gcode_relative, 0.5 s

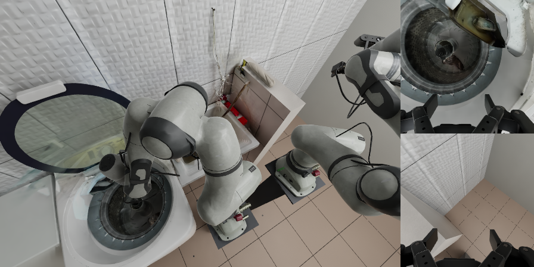R 207 -507 500, 34 -35 -87, -71 -71 1, 88. L 281 559 106, -1 -6 -100, 61 -79 4, 82. Camera -73 367 1059, 46 -22 -86, -44 -90 0

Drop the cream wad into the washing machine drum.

T2 G91 G1 X79.2 Y-108.0 Z24.7 A6.3 B-7.0 C-11.7 S81.9
